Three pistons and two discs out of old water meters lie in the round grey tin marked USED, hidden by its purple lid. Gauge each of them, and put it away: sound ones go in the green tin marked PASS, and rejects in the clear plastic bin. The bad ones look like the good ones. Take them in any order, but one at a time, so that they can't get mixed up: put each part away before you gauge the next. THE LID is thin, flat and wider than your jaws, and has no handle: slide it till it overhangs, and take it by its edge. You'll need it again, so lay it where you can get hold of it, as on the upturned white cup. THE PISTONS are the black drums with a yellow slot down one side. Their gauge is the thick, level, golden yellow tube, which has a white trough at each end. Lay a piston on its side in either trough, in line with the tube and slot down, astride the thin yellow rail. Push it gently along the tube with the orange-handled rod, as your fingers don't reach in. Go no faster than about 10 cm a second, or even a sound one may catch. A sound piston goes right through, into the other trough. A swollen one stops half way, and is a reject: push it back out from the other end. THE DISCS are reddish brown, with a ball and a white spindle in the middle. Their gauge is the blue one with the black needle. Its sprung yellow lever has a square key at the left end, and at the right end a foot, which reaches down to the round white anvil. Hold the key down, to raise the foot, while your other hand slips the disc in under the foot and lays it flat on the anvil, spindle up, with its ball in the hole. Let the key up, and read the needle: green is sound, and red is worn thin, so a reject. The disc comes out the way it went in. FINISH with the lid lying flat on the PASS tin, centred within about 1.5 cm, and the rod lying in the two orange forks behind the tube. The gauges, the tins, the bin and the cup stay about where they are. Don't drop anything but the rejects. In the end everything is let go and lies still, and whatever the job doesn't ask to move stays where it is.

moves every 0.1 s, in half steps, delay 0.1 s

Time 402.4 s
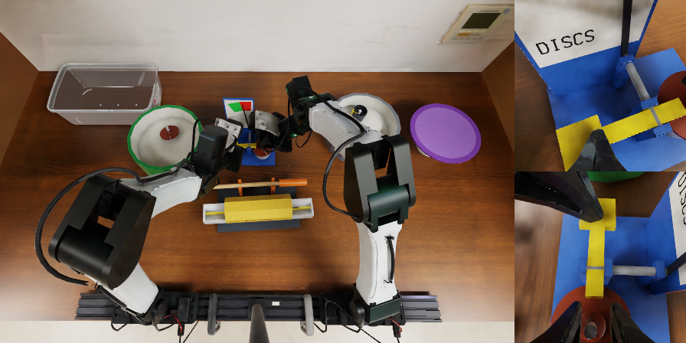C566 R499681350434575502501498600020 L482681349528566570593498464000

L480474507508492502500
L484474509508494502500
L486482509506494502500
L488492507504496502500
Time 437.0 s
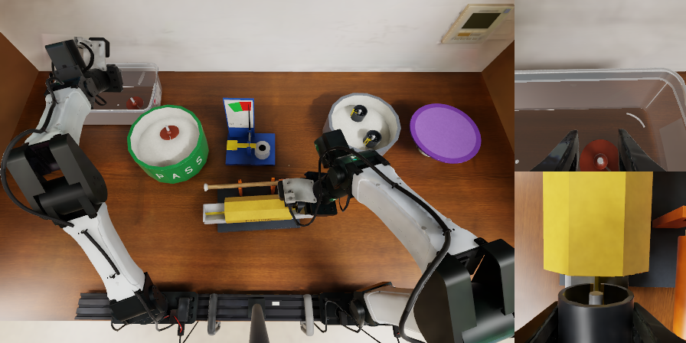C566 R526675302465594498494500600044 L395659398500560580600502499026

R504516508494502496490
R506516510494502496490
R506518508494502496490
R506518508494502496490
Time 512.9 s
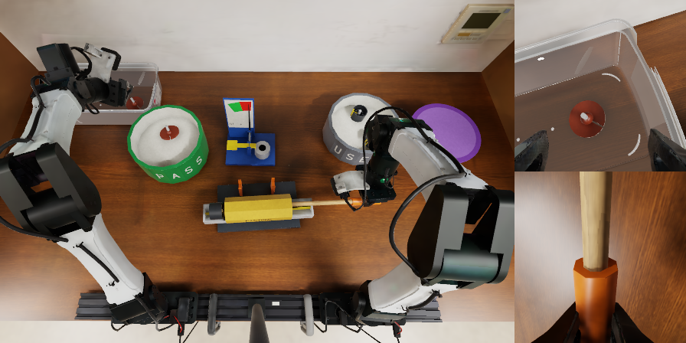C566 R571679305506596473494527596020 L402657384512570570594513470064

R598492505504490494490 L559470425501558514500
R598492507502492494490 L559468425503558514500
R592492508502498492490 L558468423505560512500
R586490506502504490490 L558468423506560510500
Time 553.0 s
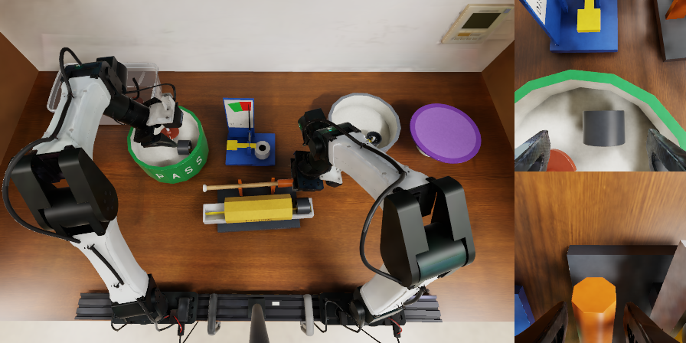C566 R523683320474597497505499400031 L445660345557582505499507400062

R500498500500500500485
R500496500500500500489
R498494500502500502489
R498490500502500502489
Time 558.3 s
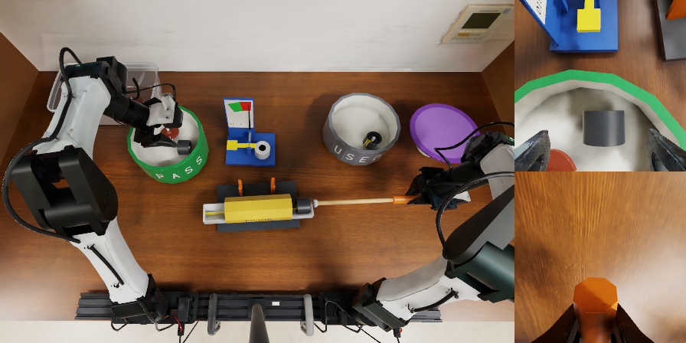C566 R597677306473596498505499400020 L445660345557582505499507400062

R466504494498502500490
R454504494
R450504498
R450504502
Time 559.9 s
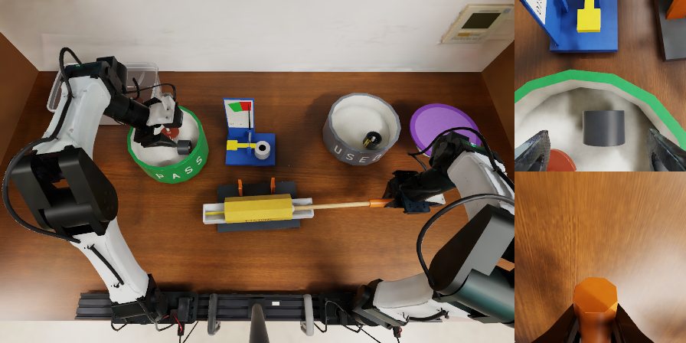C566 R582678304476597498507500400020 L445660345557582505499507400062

R486502503
R486500503
R486500505
R486502505
R490502502
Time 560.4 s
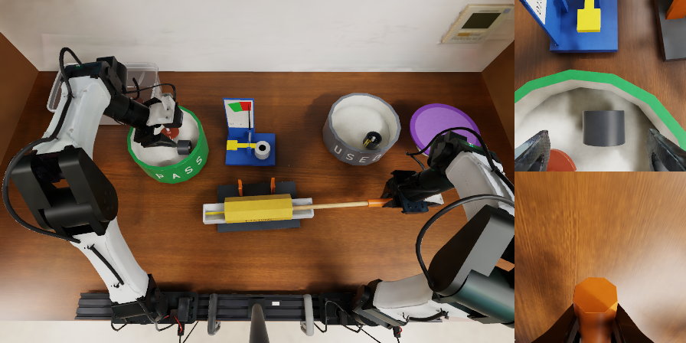C566 R581678304475597498507500400020 L445660345557582505499507400062

R494502500
hold
hold
R486502499498502500490
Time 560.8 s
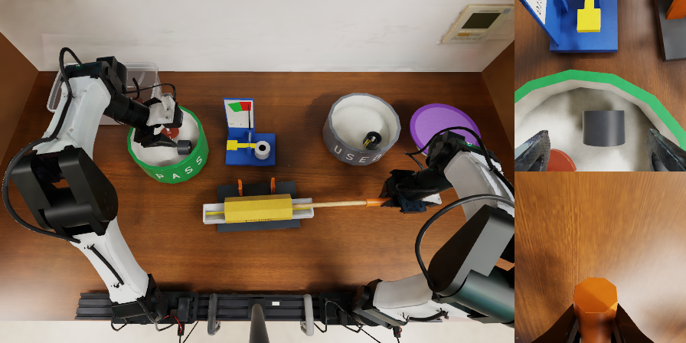C566 R580678305474597498505500400020 L445660345557582505499507400062

R476502497
R468500498
R470496497
R472496499
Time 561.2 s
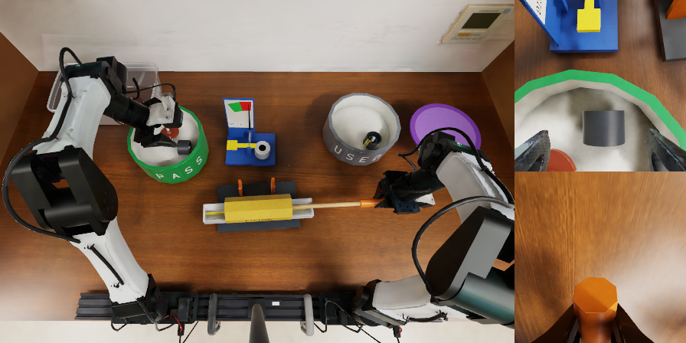C566 R576679304474597497506498400020 L445660345557582505499507400062

R472496499
R482498501
R484498501
R486498501
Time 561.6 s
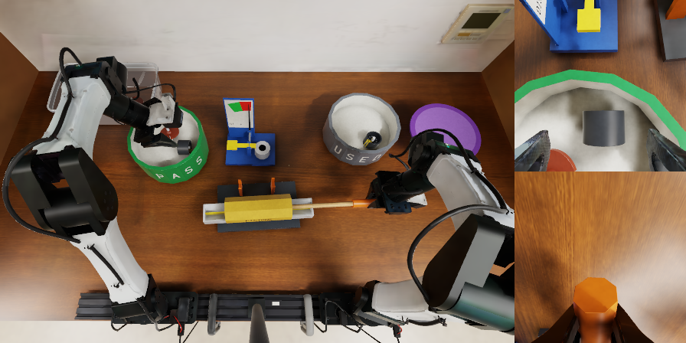C566 R571678304474597497505498400020 L445660345557582505499507400062

R482498499
R488496501
R490498500
R488498501
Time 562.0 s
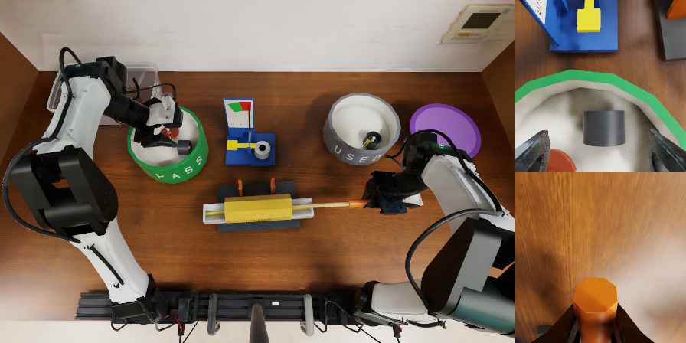C566 R568678304474597497505498400020 L445660345557582505499507400062

R484498501502498500490
R488498503
R496498502
hold
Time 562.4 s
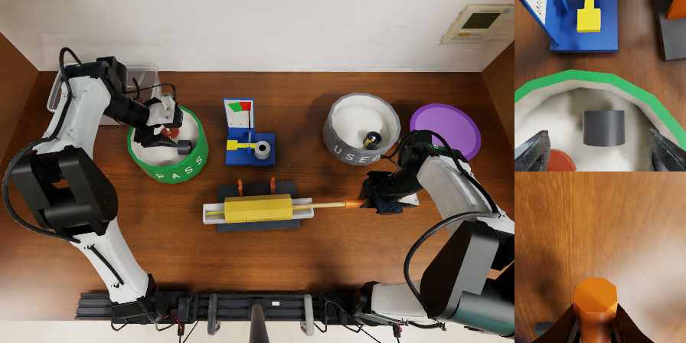C566 R566678304474597497506499400020 L445660345557582505499507400062

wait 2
R492498498500502500490
R480498499
R474498499
R472500499
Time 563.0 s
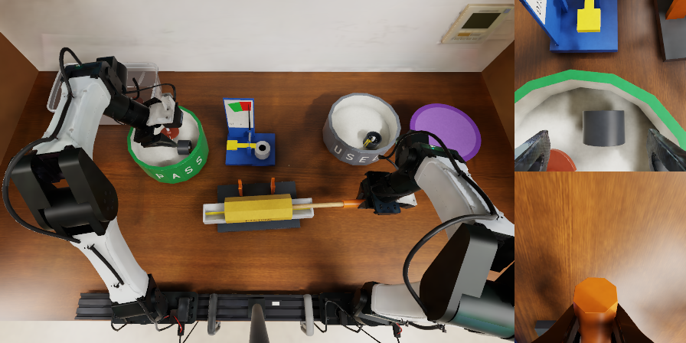C566 R564678304474597497506499400020 L445660345557582505499507400062

R474500497498506500490
R472500497498506500490
R468498498498506500490
R464498498
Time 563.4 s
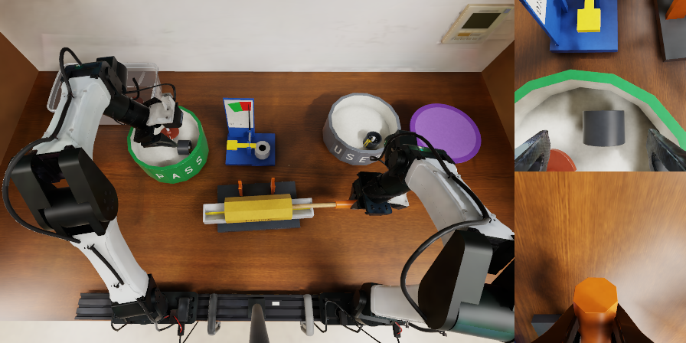C566 R559678303474597497505498400020 L445660345557582505499507400062

R460500498
R460500500
R458500498
R460500498
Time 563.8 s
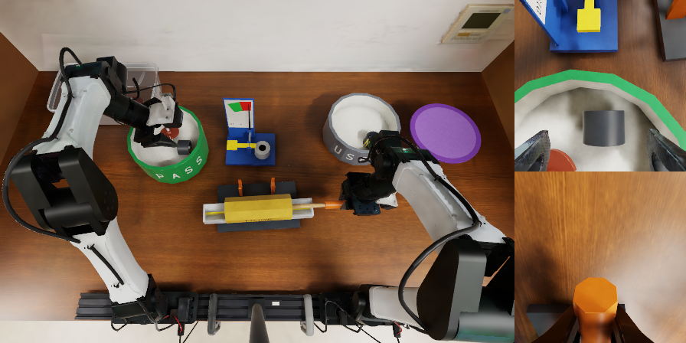C566 R552678303474597497505498400020 L445660345557582505499507400062

R458500498
R460500498
R474500499
R478498499
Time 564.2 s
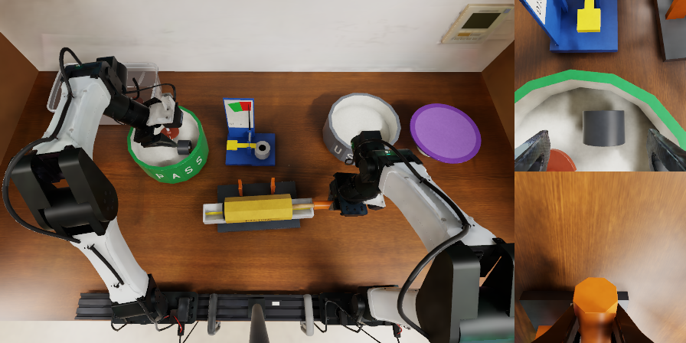C566 R545678303474597497505498400020 L445660345557582505499507400062

R478498499
R476500499
R484500501
R488500501
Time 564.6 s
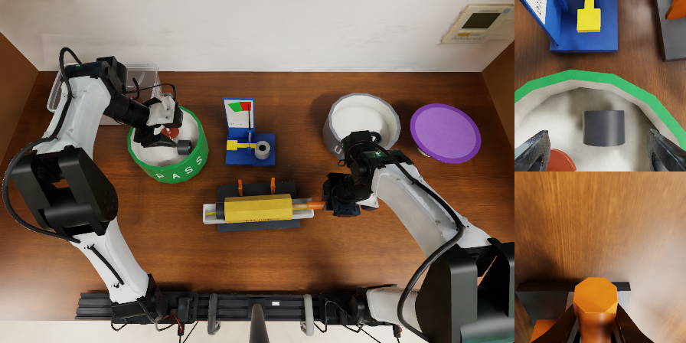C566 R541678302474597497504498400020 L445660345557582505499507400062

R486500501502500500490
R484500501
R484500499502496498490
R488500499
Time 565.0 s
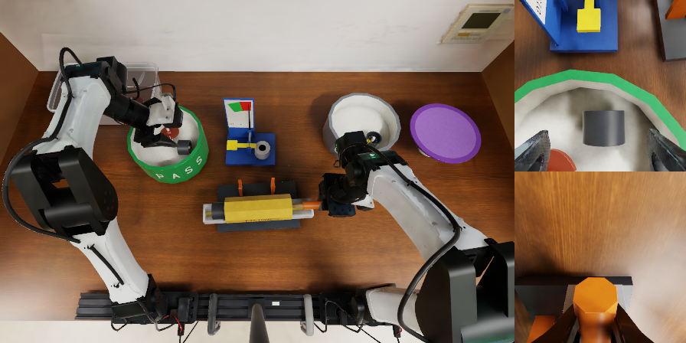C566 R539678302474597498505499400020 L445660345557582505499507400062

R494500500
hold
hold
R502500504
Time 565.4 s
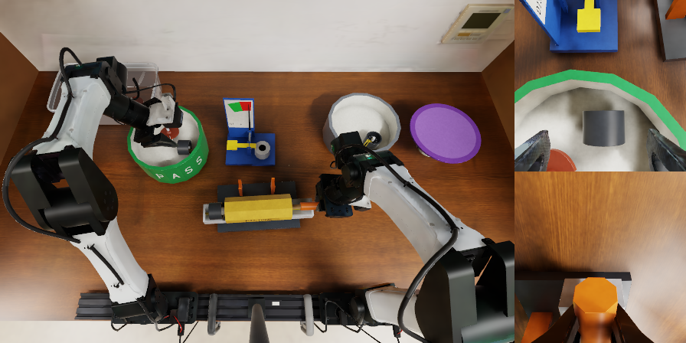C566 R537678302474597497506499400020 L445660345557582505499507400062

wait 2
R528500505502494500490
R554500507504488500490
R576500508504490500490
R582500506502490500490
R576500500500492500490
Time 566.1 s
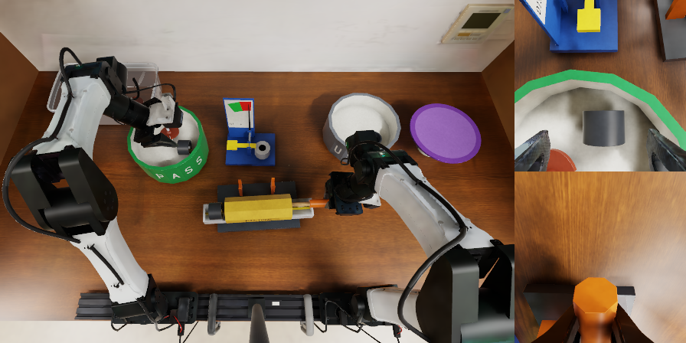C566 R545678304474597500506501400020 L445660345557582505499507400062

R570500503500492500490
R562500505500492500490
R558500507498490500490
R558498509500490500490
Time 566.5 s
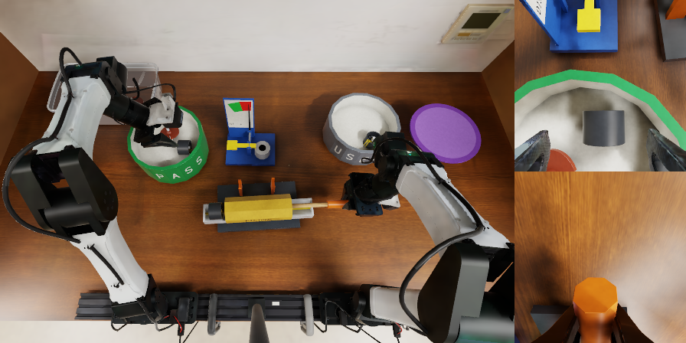C566 R555678303474597500505501400020 L445660345557582505499507400062

R561498511500490500490
R565498511500490500490
R569500513500490498490
R577500510500490498490
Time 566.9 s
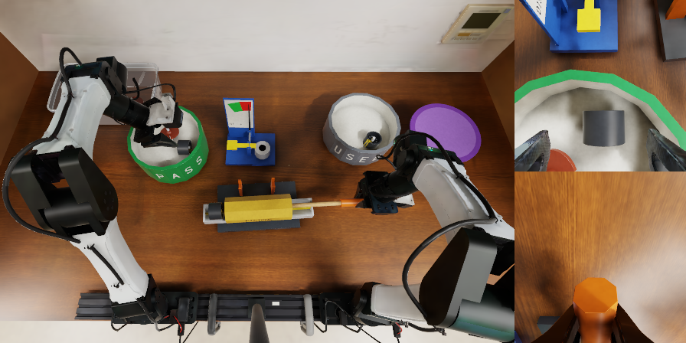C566 R565678304474596500506501400020 L445660345557582505499507400062

R587500510500490498490
R593500510500492498490
R595500510500492498490
R592500508500492498490
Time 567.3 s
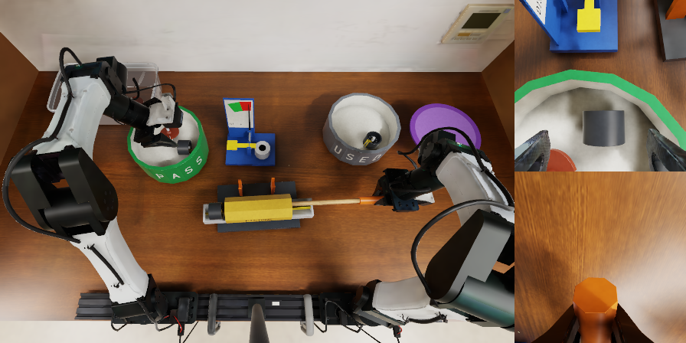C566 R577678306474597500505502400020 L445660345557582505499507400062

R592500506500492498490
R586496504498498500490
R578490502496504500490
R535484520
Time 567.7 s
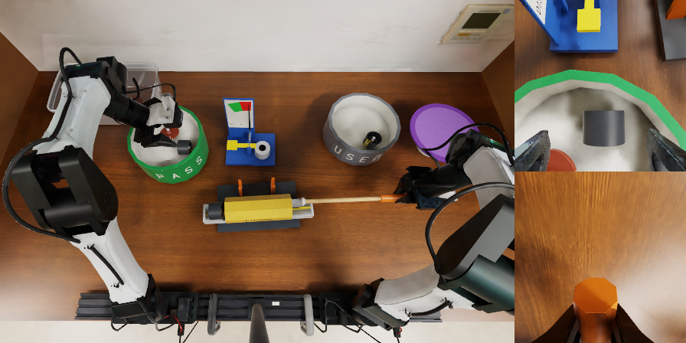C566 R591677307475597501504502400020 L445660345557582505499507400062

R494478536
R464478548 L502500492498498500500
R448480554498502502490 L505500484494496500500
R442486551498506504490 L512502463494494502500
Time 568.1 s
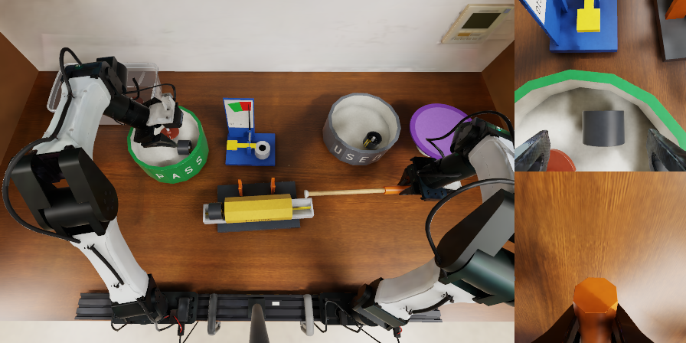C566 R590673312476597501505502400020 L445661345557582504499506400062

R440488549496508506490 L518500449498494508500
R434490545496508506490 L523490435503494514500
R430490543496508506490 L529482429507494518500
R426492538496508506490 L528484423507494518500
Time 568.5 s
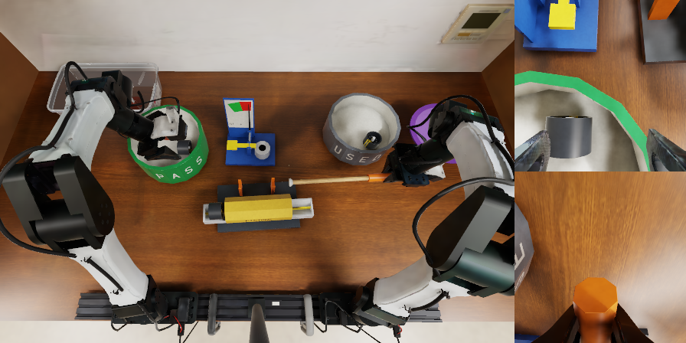C566 R581670319477597501505503400020 L447664338556583503501502400062

R423494534498508506490 L524492421503492520500
R423500528498508506490 L520498421501492520500
R421500522498508506490 L518500423503492520500
R421504514500508506490 L516500423503490520500
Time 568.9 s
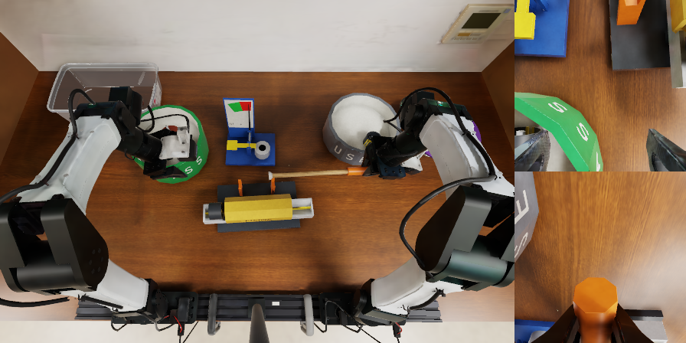C566 R566669323476597500505502400020 L452663323548588506503505400062

R418508502498508506490 L516498423503490522500
R417512488496508506490 L517500425503490522500
R419510482498508504490 L517502425503488520500
R423508480500508504490 L517504427503486520500
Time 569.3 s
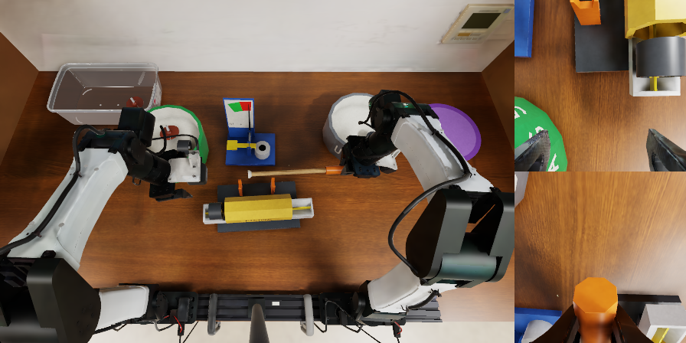C566 R554671325475597500505502400020 L456663311541591508504506400062

R425510475500508504490 L517506427501484520500
R427510477500506504490 L521510431501484520500
R429510479500506504490 L523516435499484522500
R435508485498506504490 L530522459501488522500
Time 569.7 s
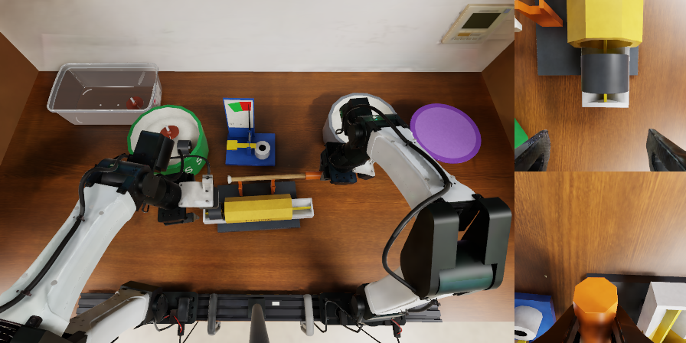C566 R539674322474597502506504400020 L461664297532595508506507400062

R439506489498506502490 L535526482505494524500
R446510493 L529530517505494524500
R454514492498502500490 L516532535503492524500
R470518491 L504528542503490520500
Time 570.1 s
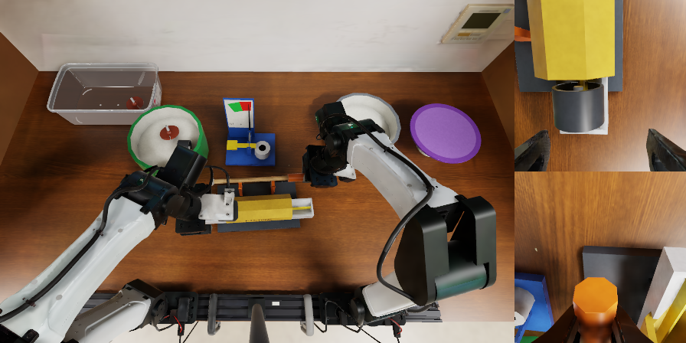C566 R528675321473596504506506400020 L468668293522597508504508400062

R482524495494502498490 L504518538503494516500
R488530495492502498490 L505514530501496512500
R492534494490502496490 L505518524498498510500
R494536492488500497490 L505514520498500508500
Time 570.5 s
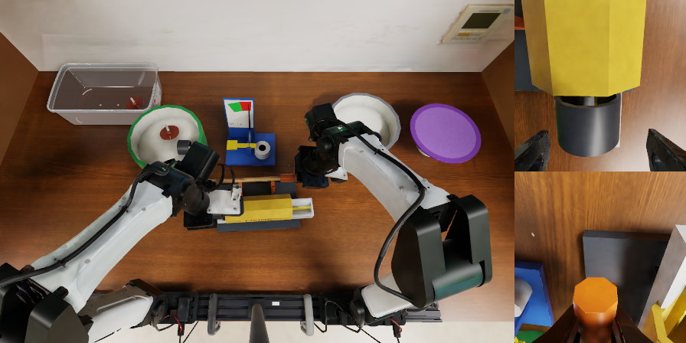C566 R524675321472596505506507400020 L468673296515599505506504400062

R498534494490500496490 L507508518500500506500
R500532496490500496490 L507506518500500506500
R502530496490500496490 L507508516500500506500
R502530496490500496490 L505510514500500506500
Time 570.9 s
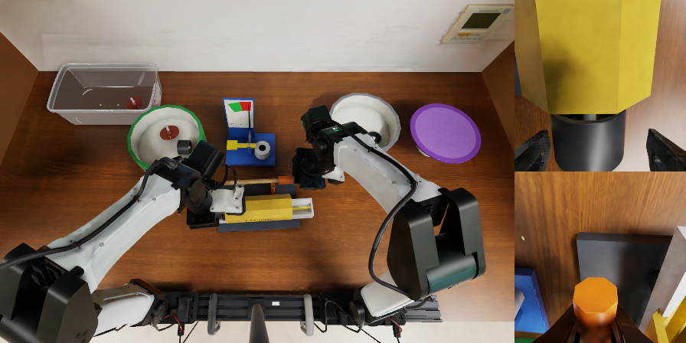C566 R523678320473596502506504400020 L469677297512599500506499400062

R500526498492500496490 L505508514500502506500
R500522498492500498490 L505502516
R500518500494500498490 L507498516506502504500
R502516500 L505494516506502504500
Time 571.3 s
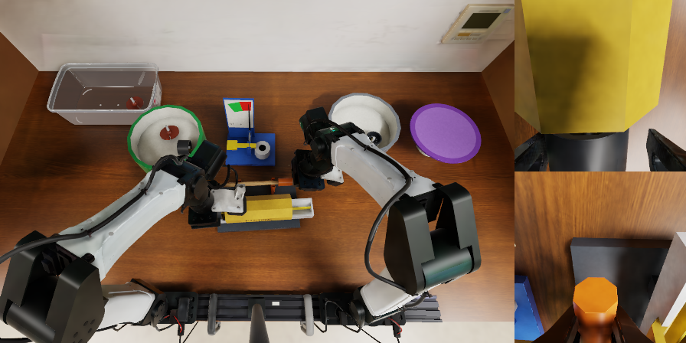C566 R523680320474596500506501400020 L469679297510599497506496400062

R502514500 L505494514506500504500
R502514500 L505494516506500504500
R502514500 L505494514506500504500
R502510502 L503496512
R500504502 L500498508
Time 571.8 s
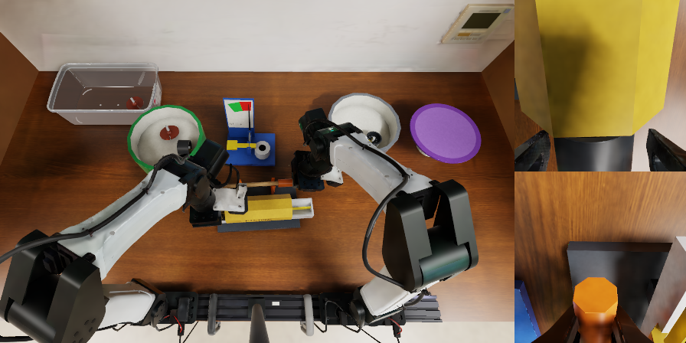C566 R523682319474597498506500400020 L469678298509600499505498400062

L500500504
hold
hold
hold
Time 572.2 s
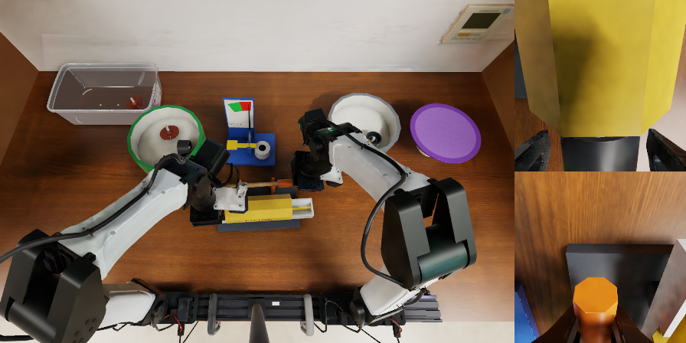C566 R523682319474597498506499400020 L469678298508600500506499400062

hold
R500498504
R500498504502500500519 L502500500500500498471
R500498502500500500519 L500500500500500498471
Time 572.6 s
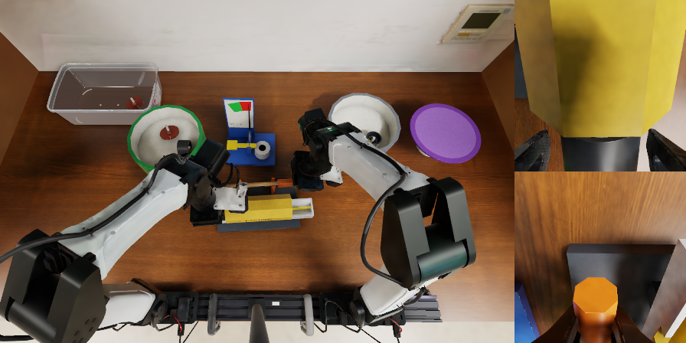C566 R523682320474597498506499400022 L469678299508600500506499400055

R500494500502500500513 L500500500500500498486
R500488502 L498500502500500500491
R500474504512492501500 L498498502502500500491
R500456508520484505500 L498494502504500500491
R511448512524470503500 L498482502508500496490
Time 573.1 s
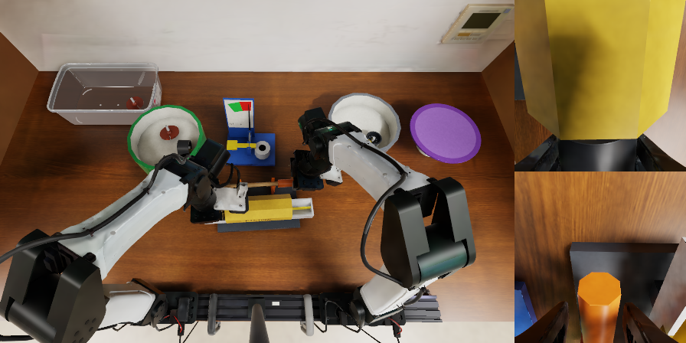C566 R523682320474597498506500400037 L470678298509600499506499400043

R523446515524460499500 L498470504514500493490
R533456520522450497500 L500450504522500489490
R543464524522446493500 L500434504529500487490
R545470526522442493500 L498426508531498485490
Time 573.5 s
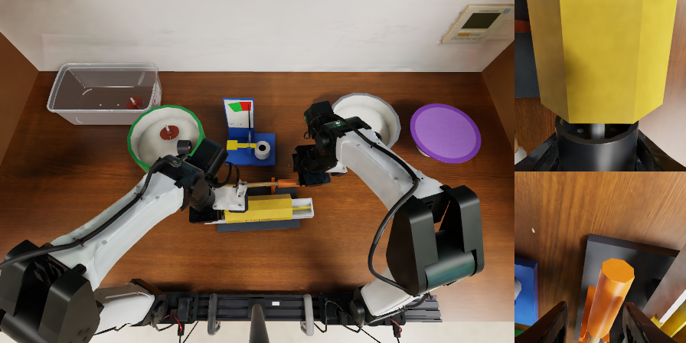C566 R525676322473596502524509403037 L470674299512599506506505400043

R547476524520440491500 L494430504527498487490
R549482524518440489500 L477444517516486491490
R549488524517440487500 L459450530506476496490
R551494524515440487500 L444456543498468498490
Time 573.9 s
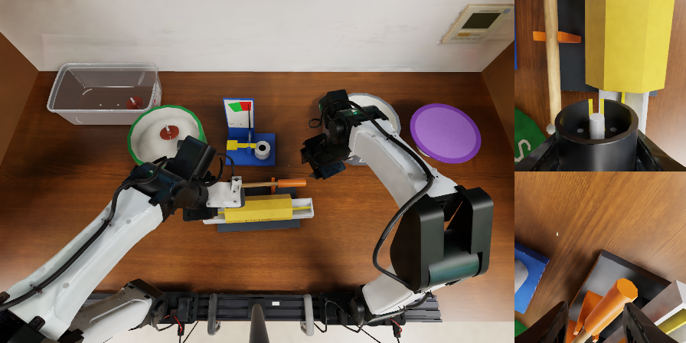C566 R532671327475597504548516414037 L469663302518596520509519402043

R551496522513438487500 L440460549494464498490
R553496524513438487517 L438472549490462498490
R551496524513438487517 L440478549490462496490
R551496524513438487509 L440480549490462496490
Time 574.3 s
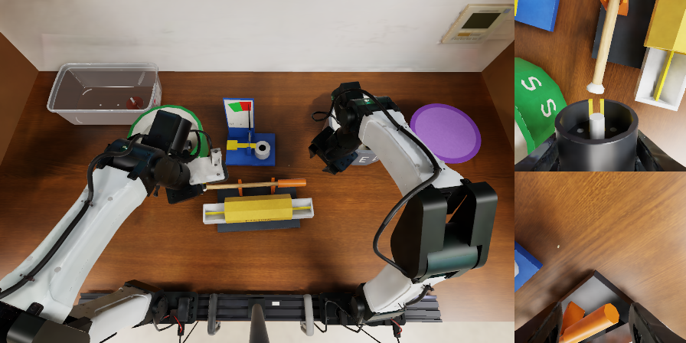C566 R538670330478597504568518429045 L461657310515596522526518405043

R551498522513440487500 L440484547490462494490
R551500522513440487500 L440488547490462494490
R551500520513438487500 L440492547490462494490
R551500522513438487500 L440498547490460494490
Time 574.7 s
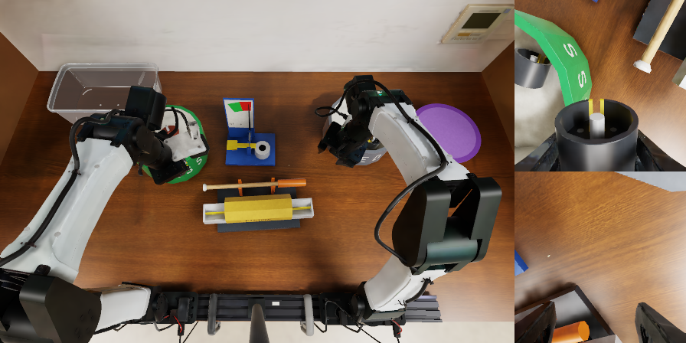C566 R546670335482598506587519454053 L449654321510597521548514413043

R553500520513438485500 L440502547490460494490
R551502520511438485500 L440512545488460495490
R551502520511440487500 L440518543488458495490
R551502522511440487500 L442530539488458495490
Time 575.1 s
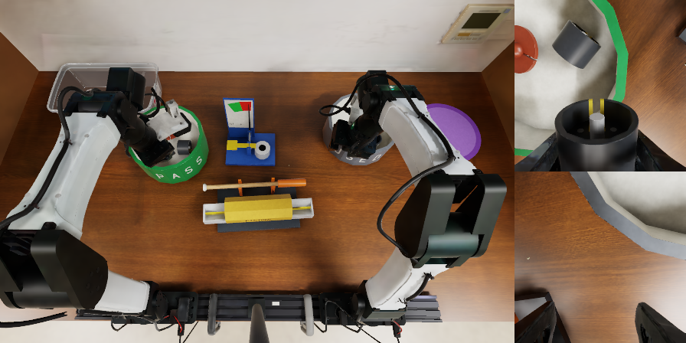C566 R554669339485599509597516481053 L438655331507598520565510424043

R551502522511440487500 L443538533488456495490
R551502522511438487500 L451552526488456495490
R549502520509438488500 L457560526490456494490
R549502520509438488500 L467566522492462496490
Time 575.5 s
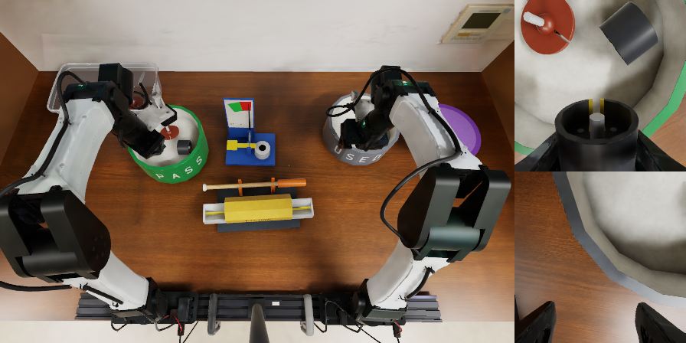C566 R560670342487599511599512505053 L431661337506599516578505437043

R549502522511438487500 L473568517494468498490
R549502520511440487500 L482564503490476498490
R549504520509440488500 L489566484482484499490
R549502522511440487500 L493560478480490499490
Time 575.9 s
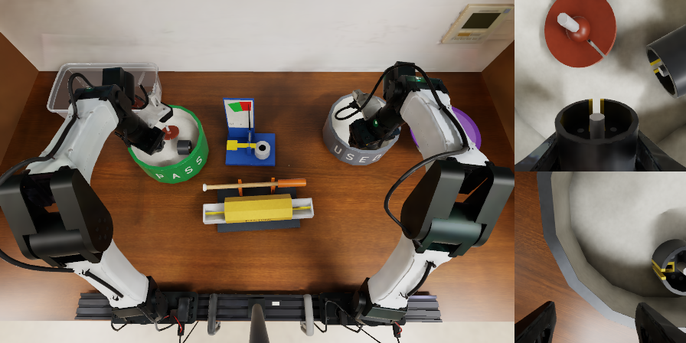C566 R568670346489599513594506533053 L427669343505598517587505450043

R547502524511438487500 L493554480482494499490
R547500524512438489500 L495538482486494499490
R547500526514438489500 L495526482490496498490
R545502526512438489500 L495516484492496500490
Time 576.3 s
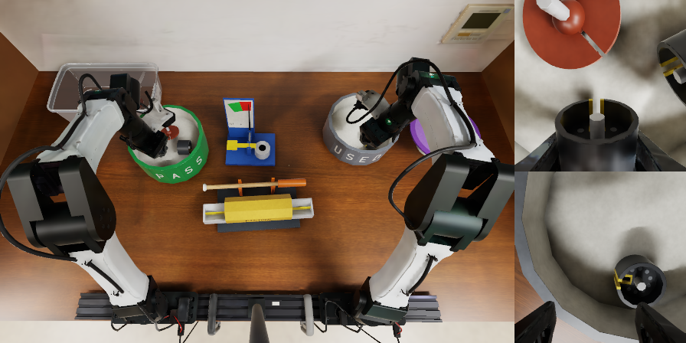C566 R577670350491598517580497560053 L427676342505599511588501453043

R541500524512440491500 L495514484494496500490
R527500517510454496500 L495514484494496500490
R521504511506464498500 L495514484492498500490
R519508511504472502500 L495512486494498500490
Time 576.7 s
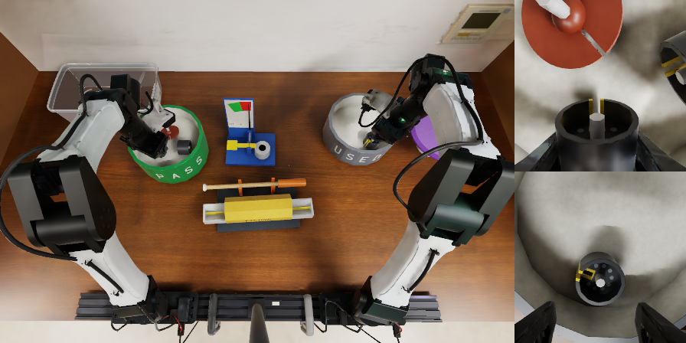C566 R583669354492598520563489577053 L427677342505599510589501453043

R519510511502478502500 L495510488
R510516504500484504500 L497510488
R502518502498490504500 L498504494
R494520500496492506500
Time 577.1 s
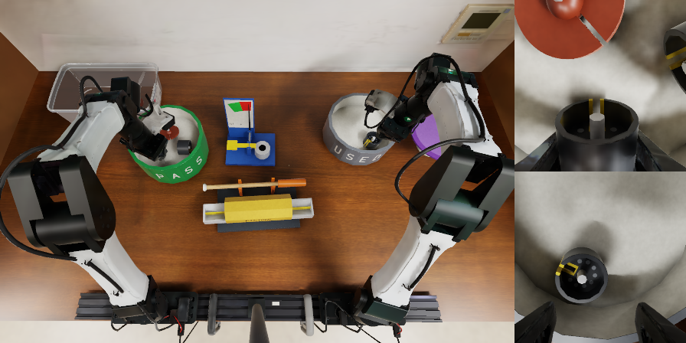C566 R587671356492598521555487582053 L426678341505600509589500454043

R494522500496494506500
R492522500496494506500
R492514500496496506500
R494508498498496506500
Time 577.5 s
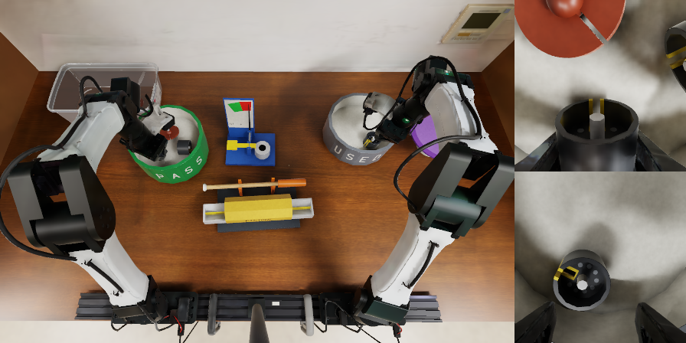C566 R586674356491598518554489583053 L426678341504600508589500454043

R494504500500496506500
R494502498500496504500
R494502498
R494502498
